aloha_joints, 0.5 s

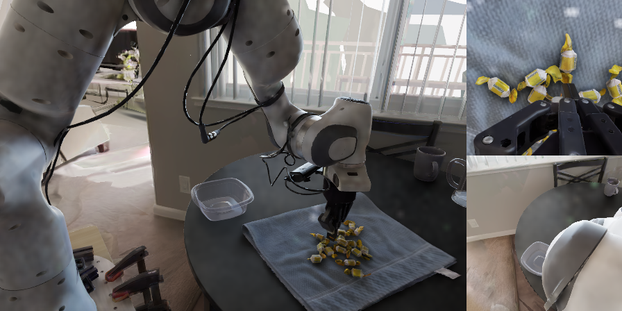R joints -22 34 11 -111 -11 144 76, 609 -128 38, -1 -1 -100, 98 18 -1, 3. Camera 48 -503 531, 52 75 -41, 83 -56 2
[-0.387, 0.599, 0.189, -1.934, -0.190, 2.513, 1.333, 0.03]

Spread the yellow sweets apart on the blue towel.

[-0.526, 0.352, 0.266, -2.197, -0.148, 2.536, 0.994, 0.00]
